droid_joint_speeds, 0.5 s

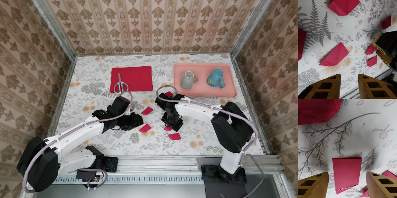R joints 46 110 71 -52 0 85, 224 -54 20, -1 -1 -100, -60 -80 2, 47. L joints -34 65 33 -26 22 -53, 196 111 83, 21 -58 -79, 20 -76 61, 20. Camera -93 20 851, 49 6 -87, 8 -100 -2

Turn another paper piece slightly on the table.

[-0.07, -0.25, -0.21, 0.18, 0.02, -0.58, 0.57, 0.17, 0.26, 0.22, -0.23, 0.03, 0.56, 0.69]
